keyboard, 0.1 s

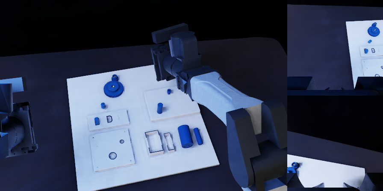R 59 733 616, -33 51 79, 92 0 39, 38. L -256 633 315, -10 78 62, 99 0 16, 23. Camera 823, 0 82 58, 100 0 0

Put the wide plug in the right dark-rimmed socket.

R> d10 w5 e1 x5
